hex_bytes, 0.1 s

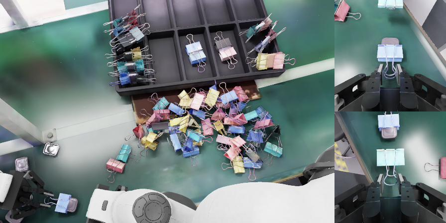R -160 867 49, -41 91 5, 20 3 98, 25. L -354 892 83, 55 83 -11, -16 -3 -99, 22. Camera 936, 0 93 37, 100 0 0

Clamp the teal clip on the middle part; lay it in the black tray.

7EE801843800800800FFF800800800800800800FFC
